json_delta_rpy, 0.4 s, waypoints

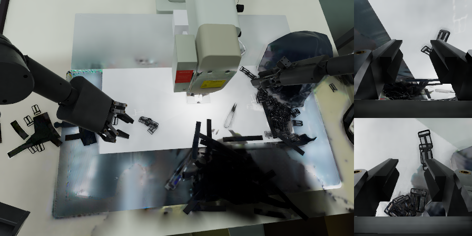R 613 -323 48, 33 37 -87, 63 -77 -8, 33. L 451 141 79, -12 -41 -91, 96 -29 0, 34. Camera 308 54 640, 28 -11 -95, -8 -99 9

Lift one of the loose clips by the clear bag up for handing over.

{"right": {"position": {"x": 32.1, "y": -0.6, "z": -16.0}, "rotation": {"roll": -1.3, "pitch": -5.8, "yaw": 3.6}, "grip": 0.45}, "left": {"position": {"x": 0.1, "y": -0.5, "z": -0.1}, "rotation": {"roll": 0.0, "pitch": -0.2, "yaw": 0.0}, "grip": 0.46}}
